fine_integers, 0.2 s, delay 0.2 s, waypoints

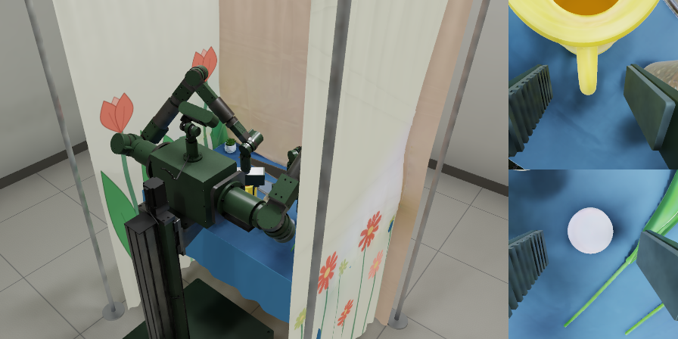R 349 -185 71, 1 0 -100, 82 -58 1, 63. L 289 8 113, 22 18 -96, 64 -76 0, 53. Camera -865 -1010 1289, 63 53 -56, 64 -76 0
34854,-18468,7057,27868,14431,178,6299,28944,814,11307,-28337,-10360,-4139,5272

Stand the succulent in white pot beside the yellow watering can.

34873,-18479,7024,27885,14524,100,6234,28770,849,13438,-28422,-10403,-3920,5266
